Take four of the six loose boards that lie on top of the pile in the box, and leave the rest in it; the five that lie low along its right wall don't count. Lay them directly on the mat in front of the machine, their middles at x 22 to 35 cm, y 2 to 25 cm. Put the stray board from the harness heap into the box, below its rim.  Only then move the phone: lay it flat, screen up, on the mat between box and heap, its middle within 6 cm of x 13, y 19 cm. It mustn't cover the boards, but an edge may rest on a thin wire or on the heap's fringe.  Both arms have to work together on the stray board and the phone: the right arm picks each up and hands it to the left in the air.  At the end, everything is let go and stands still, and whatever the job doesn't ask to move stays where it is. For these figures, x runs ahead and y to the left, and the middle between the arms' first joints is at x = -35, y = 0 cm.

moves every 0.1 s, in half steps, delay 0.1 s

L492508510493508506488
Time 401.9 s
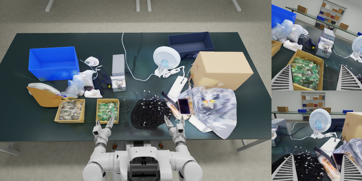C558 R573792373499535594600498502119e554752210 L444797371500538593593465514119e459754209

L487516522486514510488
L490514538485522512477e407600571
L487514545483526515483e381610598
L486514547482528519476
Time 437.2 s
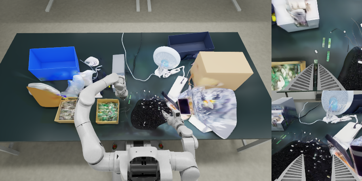C558 R565809392480559578598506521068e575790259 L475827429503599516600498493007e436698358

R499540550477488498479e656474619 L529596515500510500500
R496556571468484498481e658460663 L515590500
R498570592460482498473e645442699 L503566497
R502578601455480495482e617424719 L502544499
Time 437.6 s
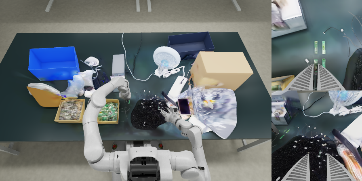C558 R559818398471569567595512528037e594787275 L480843433504599516599499485007e449709361

R525552586462496490493e569428688 L503520503500498500511
R540514570473510484500e523446641 L501508504500498500511
R517510547475514486500 L502502501500500500507e494510500
R507516540472514487500 Le490508501
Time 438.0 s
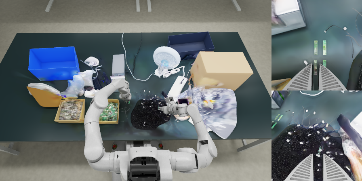C558 R558832408474586543595515527022e606776307 L481847434504599517599499485015e451713361

R502514537474512488500e535412598 L493506496
R518502545480514487500e537400590 L493504498
R519500549480516487500
R510500551478516489500 L503498503
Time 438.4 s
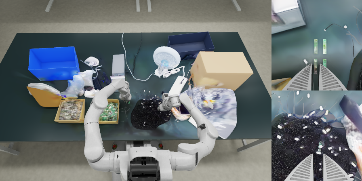C558 R556841409484596522598512518022e608763326 L480848433503599516599499485016e450714361

R501496549483514490500 L503498503
R493494543485510492500
R492490531493506498500
R491486519
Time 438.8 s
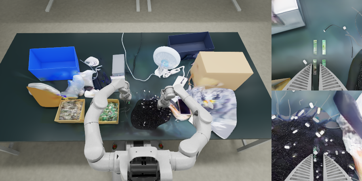C558 R558844414492599509599507508022e602752341 L481848433504599516599499486016e450714361

R495494503
R496498499
R496498499
R496498499
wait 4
R492506502500498500493
R484512502500496500493
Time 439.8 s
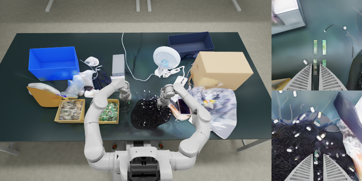C558 R556843416491599509599508508021e601751343 L480848433503599516599499486016e450714361

R492514502
R500516500e508482506
R506516498e514474507
R500500500500500500500
